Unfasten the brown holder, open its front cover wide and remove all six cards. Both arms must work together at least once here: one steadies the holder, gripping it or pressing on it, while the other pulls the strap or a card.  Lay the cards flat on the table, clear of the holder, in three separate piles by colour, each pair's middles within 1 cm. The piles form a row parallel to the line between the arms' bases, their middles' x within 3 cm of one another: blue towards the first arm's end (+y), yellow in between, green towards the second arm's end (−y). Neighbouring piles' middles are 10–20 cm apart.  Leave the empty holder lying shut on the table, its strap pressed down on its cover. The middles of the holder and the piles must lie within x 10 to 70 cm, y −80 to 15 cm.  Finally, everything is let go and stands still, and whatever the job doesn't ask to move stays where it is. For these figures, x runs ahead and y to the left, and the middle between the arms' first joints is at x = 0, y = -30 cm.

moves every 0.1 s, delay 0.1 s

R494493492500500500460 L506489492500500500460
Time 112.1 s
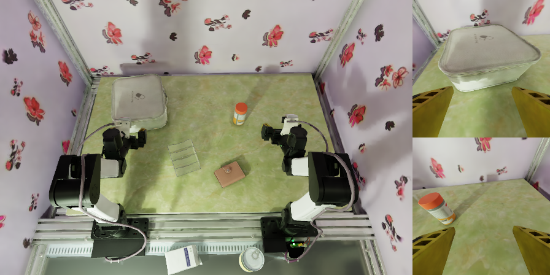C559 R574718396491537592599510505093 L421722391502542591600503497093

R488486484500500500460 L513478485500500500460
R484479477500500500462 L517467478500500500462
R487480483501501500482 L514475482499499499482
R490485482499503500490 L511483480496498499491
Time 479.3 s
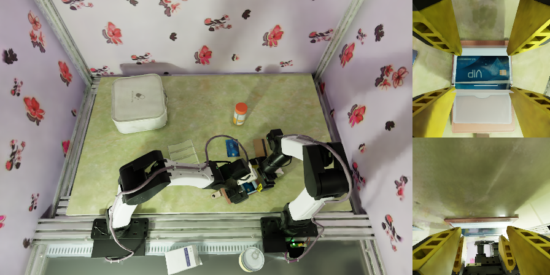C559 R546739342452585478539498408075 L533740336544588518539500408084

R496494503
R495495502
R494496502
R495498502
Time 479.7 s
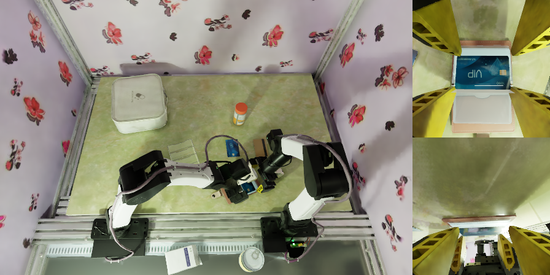C559 R546739341452585477538497408079 L533740336544588518539500408084

R495500502503499501500
R496501502503499501500
R496502502503499501500
R496502502503499501500
R496502502503499501500
R496502502503499501500
R496502502503499501500
R496502502503499501500
R496502502503499501500
R496502502503499501500
R496502502503499501500
R497500502503499501500
R498498503503499501500
R497496503503499501500
R496495503503499501500
R494495503503499501500
R493495503503499501500
R493497503503498501500
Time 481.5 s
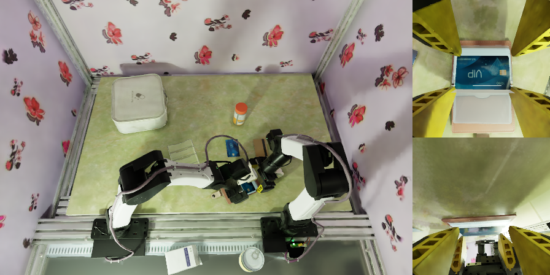C559 R546739341452585477537496407079 L533740336544588518539500408084

R494498503503498501500
R494498503504498501500
R495499503503498501500
R495499503503498501500
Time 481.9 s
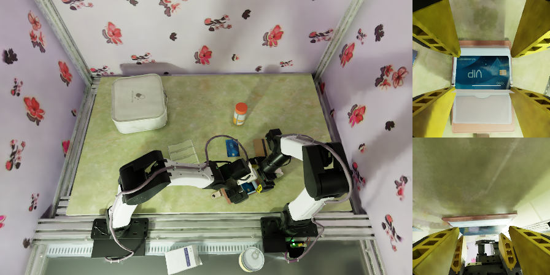C559 R545739341452585477538496407079 L533740336544588518539500408084

R498499503503499501500
R499499504503500501500
R499499504503500501500
R499499504503500500500
R499499503
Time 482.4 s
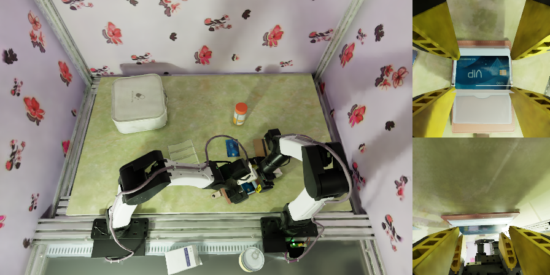C559 R545739341452585477539497408079 L533740336544588518539500408084

R500499502
R500499502
hold
hold
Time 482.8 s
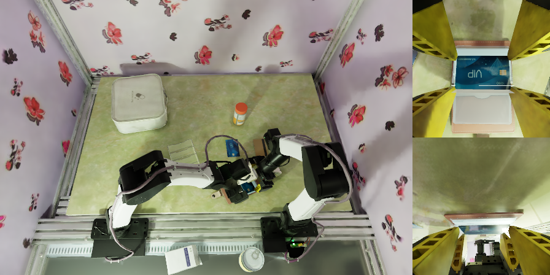C559 R544738342452585479539499408079 L533740336544588518539500408084

hold
hold
hold
hold
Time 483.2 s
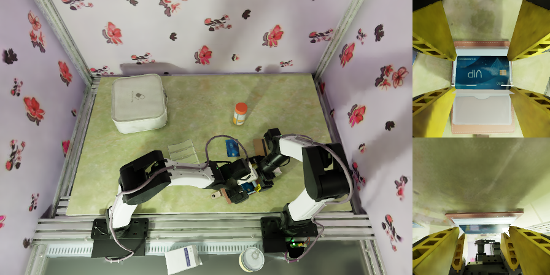C559 R544738342452585479539499408079 L533740336544588518539500408084

L498500499
L498500499
L498500499
L498500499
R501501499 L498500499
R501502499 L498500499
R502503499 L498499499
R502504500 L498499499
R502504502 L498499499
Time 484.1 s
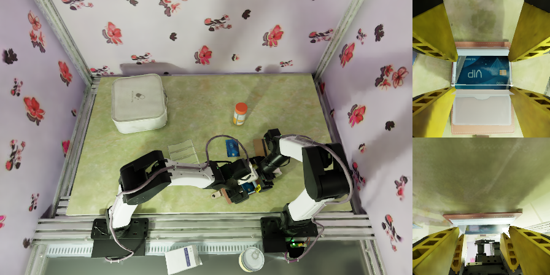C559 R544739341452585479538499408079 L534740336544588518539500408084

R503504502 L498498500
R503504502 L499498500
R503504502 L499498500
R502504502 L499498500
R502504502
R502504502
R502504501
R502503500
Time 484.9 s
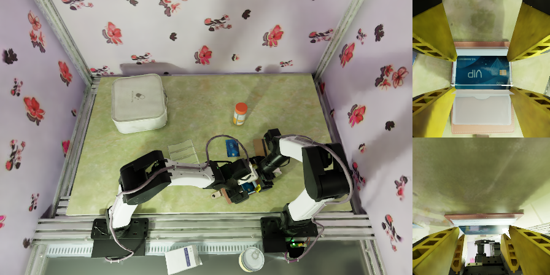C559 R544739342452585479539500408079 L533740336544588518538500408084

R502503500
R502503500
R502503500
R502503500
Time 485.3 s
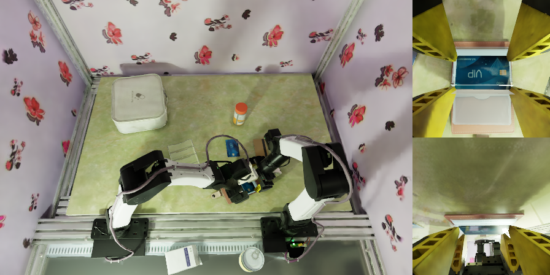C559 R544739342451585479539500408079 L533740336544588518539500408084

R501502500
R501502500
R501502500 L498499500
R501502500 L498498499
R501502500 L497499499
R501502500 L496499499
R501502500 L495498498
R501502500 L494498498
R501502500 L494499498
R501502500 L495499498
R501502500 L495499498
R501502500 L494499498
R501502500 L494499498
R502502500 L495499498
R502502500 L498499499
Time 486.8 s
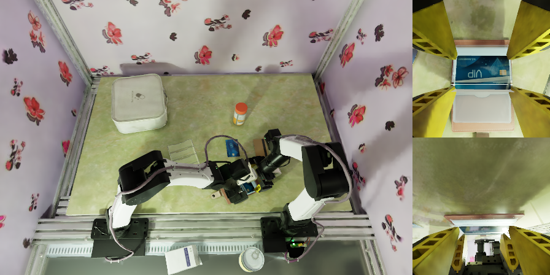C559 R544739342450584479539500408079 L532740336544588518539500408084

R502502500
R502502500
R502502500
R503502500
R503503500
R503504500
R503505501
R503505501
R503505501
R503504501
R503504501
R503504500
R503504500
R503504501
R503504501
R503504500 L499499500
R503504501 L498499500
R503504501 L497499499
R503504501 L497499499
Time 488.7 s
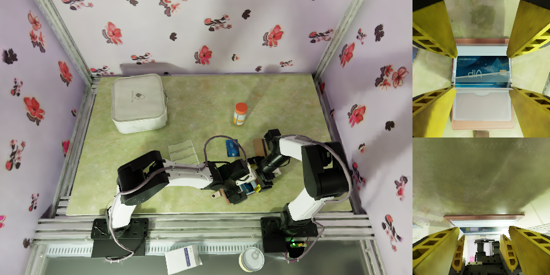C559 R544739342450584478539500408079 L532740336544588518539500408084

R503504501 L496499499
R503505501 L496498499
R504505501 L496499499
R504505501 L497499499
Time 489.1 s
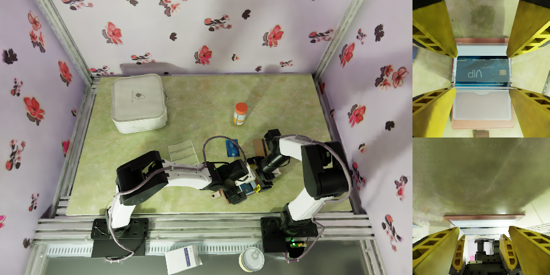C559 R544739342449583478539500408079 L531740336545588519539500408084

R504505501 L498499499
R504505501 L498499500
R504504501 L498499500
R504504501 L498499500
R504504501 L498499500
R504505501 L498499500
R504504501 L498499500499500500500
R504504501 L498500500
R505505501
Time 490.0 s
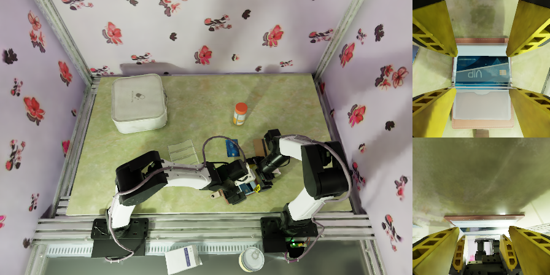C559 R543739342449583478539500408079 L531739335544588518539500408084

R505504501
R504504500
R503503500 L503501502
R503503500 L505501502
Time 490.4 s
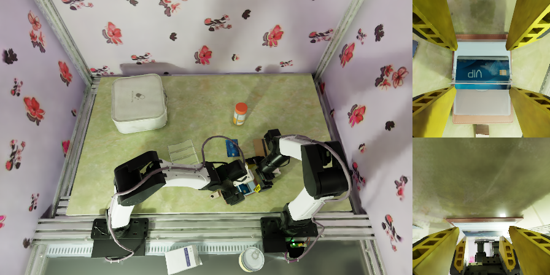C559 R544739342450584479539500408079 L529739335542589518539500408084

R503503500 L505501502
R503503500 L506501502
R503503500 L505501502
R503503500 L506501501
R503503500 L505501501
R503503500 L505500501
R503503500 L505501501
R503503500 L505501501
R503503500 L505501501
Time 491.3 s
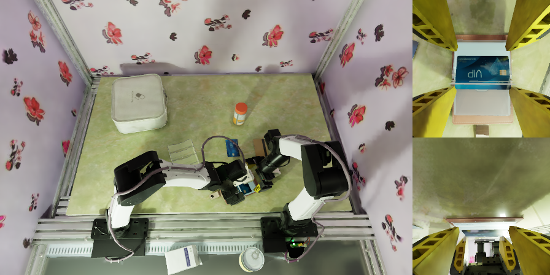C559 R544739342450584479539500408079 L529739335543589518539500408084

R503503500 L504501501
R503503500 L503500501
R503503500 L503500501
R503503500 L503500501
R503503500 L503500500
R503503500 L502500500
R503503500 L502500501
R503503500
R503503499
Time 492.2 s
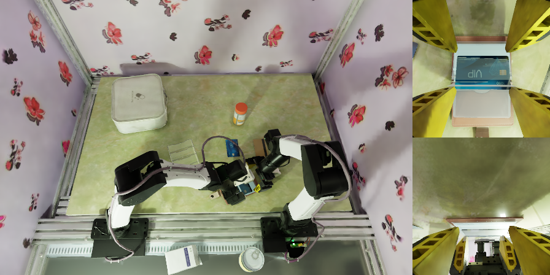C559 R544739342450584479539500408079 L530739335543588518538500408084

R503503500
R503503500
R503503500
R503503500
R503501499 L501499500499500499514
R502499499 L501499500500500500507
R502497499
R502495499 L496499499
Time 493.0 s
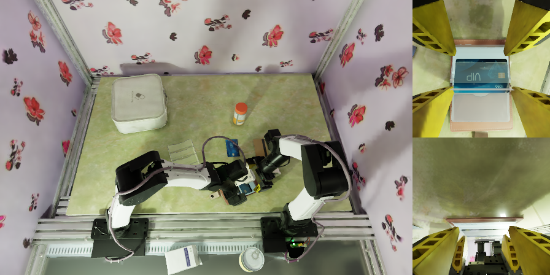C559 R544739342450584479539500408079 L531740335546587518538499408091

R501493499 L495499500
R500491499 L495499500
R498491498 L496499500
R496491497 L496498501
R495492497 L497499501
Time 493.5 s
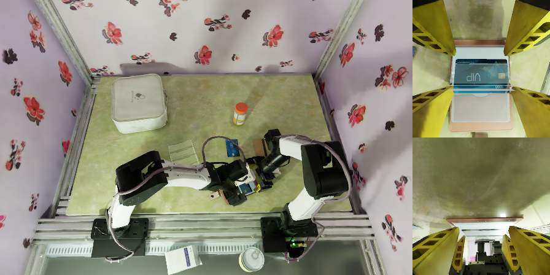C559 R544739342450584479539499408079 L531740335545587518538499408091

R494493496 L498499502
R494494497 L499499502
R494495497 L499499502
R494495497
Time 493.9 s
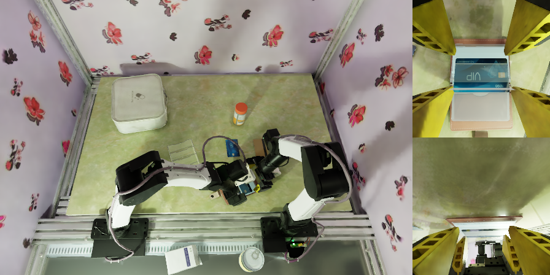C559 R544739342452585479538499407079 L531739335545588517538499408091

R494495497
R494495497
R494495497
R494495497
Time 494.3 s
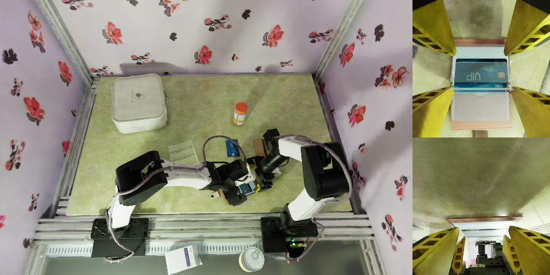C559 R544739342452585479538498407079 L531739335544588517538499408091

R494495497
R494495497
R494495497
R495495497
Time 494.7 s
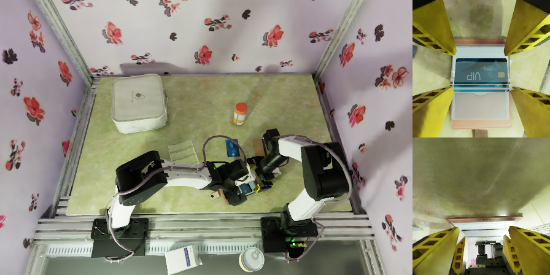C559 R544739342453586479538498407079 L531739335544588517538499408091

R494493497
R494491497 L500500501
R494489497
R494487498 L499500502
R494488498 L499501502
R494488498 L499500502
R494488498
R494488498
R494488498 L499501502
R495488498
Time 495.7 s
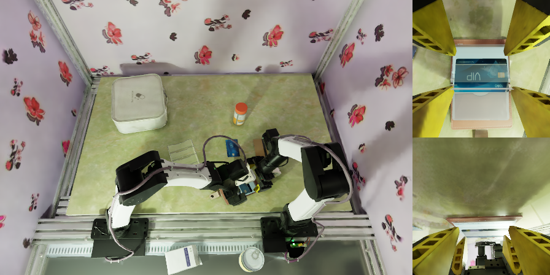C559 R544739342454586479539498408079 L531739335544588517538499407091

R496490500
R497493501
R497496500
R497498500
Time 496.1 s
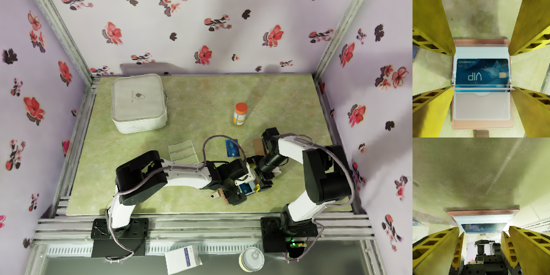C559 R543737341454586479539498408079 L531739335544588517538499407091

R497498501
R497498501
R497499501
R498499501
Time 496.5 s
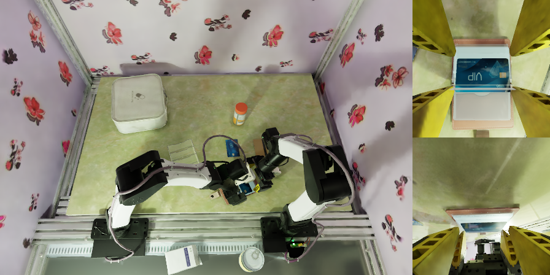C559 R543737341453585479539498408079 L531739335544588517538499407091

hold
hold
hold
hold
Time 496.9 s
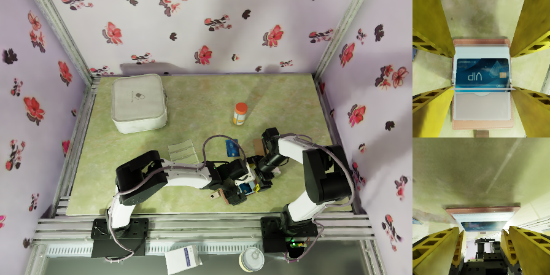C559 R543736341452585479539498408079 L531739335544588517538499407091

R500502501
R501504500
R501506500
R501508500 L500500501
R501509500
R501510500
R501511499
R502512498
R503512497
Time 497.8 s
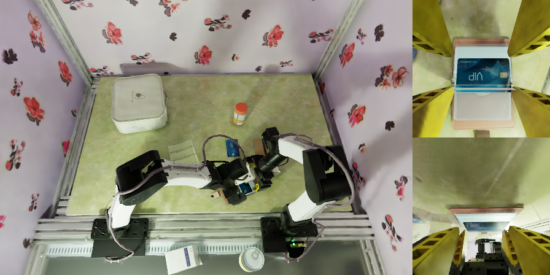C559 R542736342452585480539500408079 L531739336544588517538499408091

R504513496
R504513495
R504513495
R503513494
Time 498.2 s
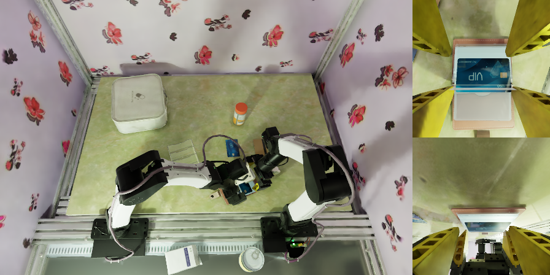C559 R542737343452585481539501408079 L531739336544588517538499407091

R503512494
R503512494
R504512494
R503510495
R502506498
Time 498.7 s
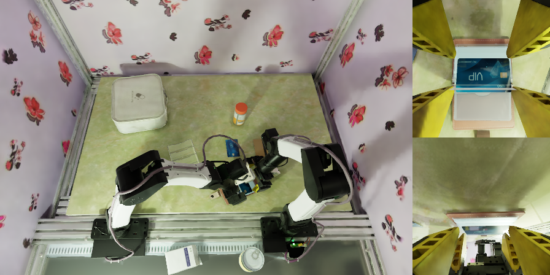C559 R543739342452585479539499408079 L531739336544588517538499407091

R502503500
R502503500
R502503500
R502502500
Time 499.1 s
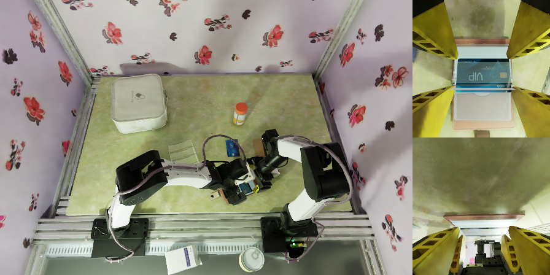C559 R543739341451585479539499408079 L531739336544588517538499407091

R502502499
R502502499
R502503500501500499500 L500500499500500500495
R502503500 L500500500500500500495
R502503500 L500500499500500500494
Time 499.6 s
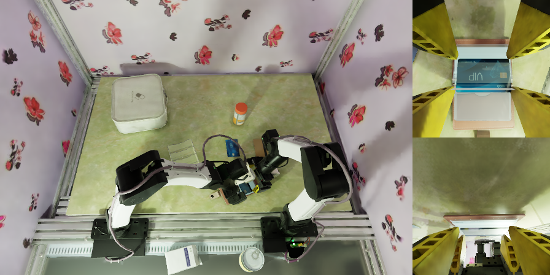C559 R543739341451584479539500408079 L531739336544588517538499407087

R502503500 L500500500501500500494
R502503500 L499500500501499500494
R502503500 L499500500501499500494
R502503500 L499500500501499500495
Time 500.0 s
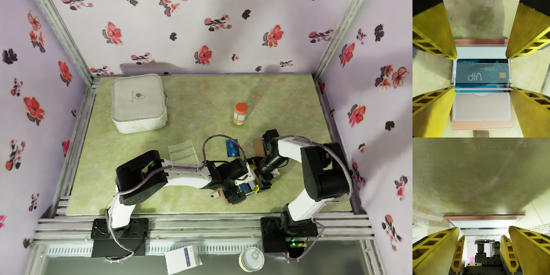C559 R543739341450584479539500408079 L531739335544588517538499407084

R502503500 L499500500501499500495
R502503500 L499500501501499500507
R502503500
R502503500 L499500500
R502503500 L498500500
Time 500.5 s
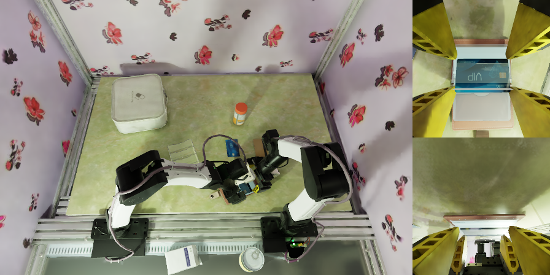C559 R543739341450584479539500408079 L531739335544588517538499407084

R502503500 L497500499
R502503500 L496499500
R502503500 L495500499
R502503500 L494499499
R502503500 L494499499
R502503500 L494499499
R502503500 L494499499
R502503500 L494499499
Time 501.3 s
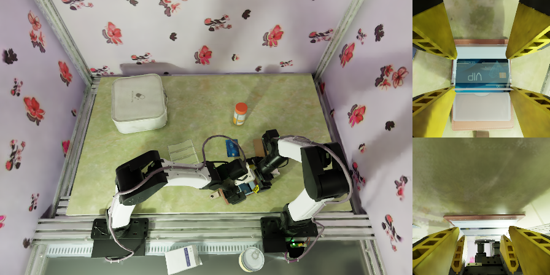C559 R542739341450584479539500408079 L531739335545588517538499407084

R503503500 L494499500
R503503500 L494499500
R503504500 L495499500
R503504500 L495500499
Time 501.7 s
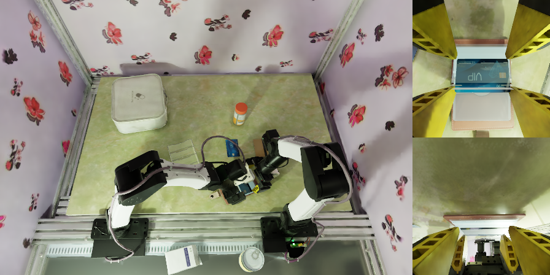C559 R542739341450584479539500408079 L530739335545587518538499408084

R504504500 L496500499
R504504500 L497500499
R504504500 L497500499
R504504500
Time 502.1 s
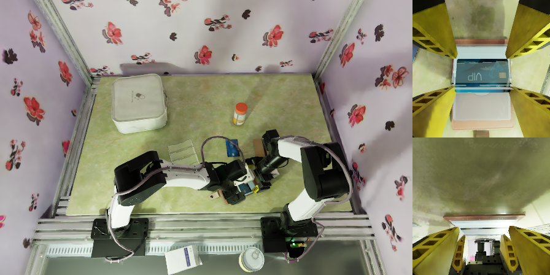C559 R542739341449583479539501408079 L530739335545588518539500408084

R504504500
R504504500501500497500
R504504500501500497500
R504503500
R506504500501500497500
R507505500501500497500
R508506500501499497500 L499501499
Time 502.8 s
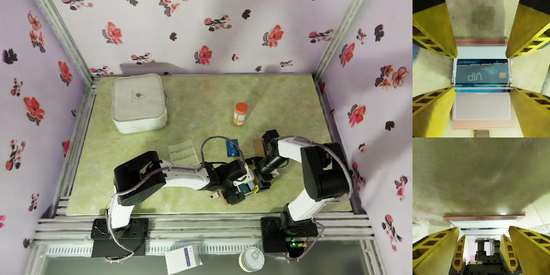C559 R542739341448583479538501408079 L530739335544588518539500408084

R508507500500499497500
R508507500501498496500
R508507500501498496500
R508507500501498495500
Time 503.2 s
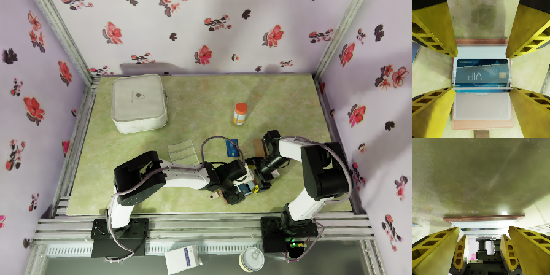C559 R542739341447582479537501407079 L530739335544588518539500408084

R508507500502498495500
R508507500502498495500
R508507500502498494500
R508507500502498494500
R508507500502498494500
R510508500501498493500
R511510500501497492500
R512511500501497491500 L500502499
R514512500501497491500 L499503499
R514512500501497491500 L499503499
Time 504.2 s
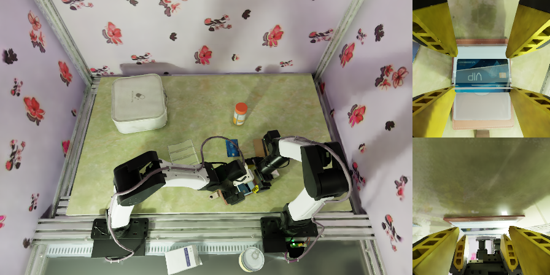C559 R542739341446582479537500407079 L530739335545588519539500408084

R513512500501497491500 L499504498
R513511500501497490500 L498504498499500500500
R513511500501497490500 L498505498
R513511500501497490500 L498505498
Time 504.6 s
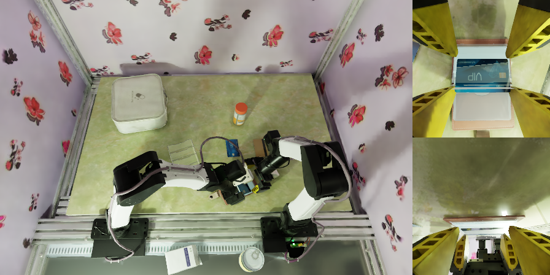C559 R542739341446581479537500407079 L530739335545587519539500408084

R514511500502497490500 L498504498
R513511500501497490500 L498504498
R513511500501497490500 L498504498
R514511500502497490500 L498504498
R513511500501497490500 L498504498
R513511500501497490500 L498504498
R513511500501497490500 L498504498
R514511500502497490500 L498504498
R514511500501497490500 L498504498
R513511500501497490500 L498504498
R513511500502497490500 L498503499
R513511500502497490500 L498504499
R513511500501497490500 L498503499
R514511500501497490500 L498503499
R514511500502497490500 L498502499
R513511500502497490500 L498500500
R513511500502497490500 L498500499
R514511500501497490500 L497499499
R514511500501497490500 L497499499
R513511500502497490500 L497499499
R513511500502497490500 L496499499
R514511500502497490500 L495499498
R514511500501497490500 L495499498
R514511500501497490500 L494499498
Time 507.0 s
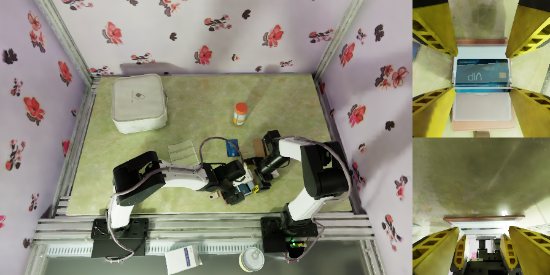C559 R542739341446581479537500407079 L529739335546587519539499408084

R514511500502497490500 L494498498
R514511500502497490500 L493498498
R514512500502497490500 L493498497
R514512500502497490500 L500500500500500500500
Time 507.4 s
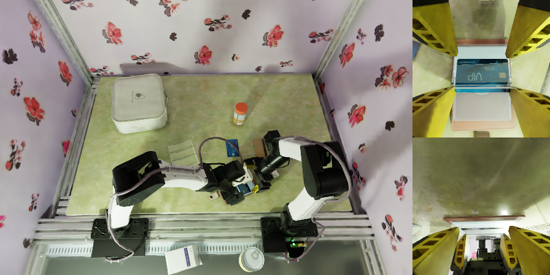C559 R542739341446581479537500407079 L529739335546586519539499408084

R514512500502497490500
R514512500502497489500
R514512500502497489500
R514511500502497489500 L501499500500500501500
R514511500502497489500 L501499501499500503500
R511508500502497490500 L502498501
R508504500502497491500 L503498501
R509504500502497491500 L503499501
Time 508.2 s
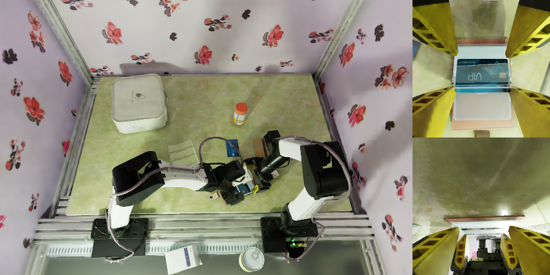C559 R542739341445581479536500407079 L529739335545587519539499408084

R507501501502497492500 L504499501
R506499501502497493500 L505499502
R504497501502498493500 L505499502
R504494501502498493500 L506499502
